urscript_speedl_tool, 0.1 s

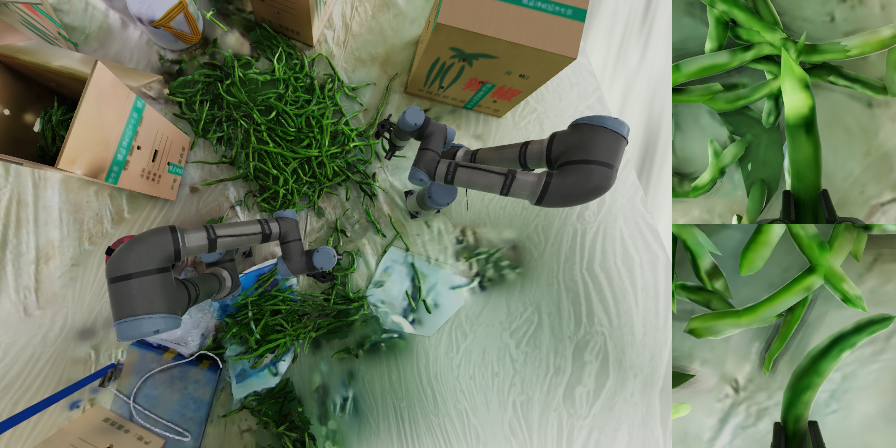R 246 1065 410, 0 100 0, 53 0 85, 15. L -38 1077 -45, -1 100 0, -99 -1 14, 16. Camera 1154, 0 100 8, 100 0 0

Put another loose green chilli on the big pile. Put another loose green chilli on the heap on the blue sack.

speedl(in_tool([0.000, 0.000, 0.000, 0.00, 0.00, 0.00]), a=5) # right
rq_move(212) # right
speedl(in_tool([0.000, 0.000, 0.000, 0.00, 0.00, 0.00]), a=5) # left
rq_move(211) # left
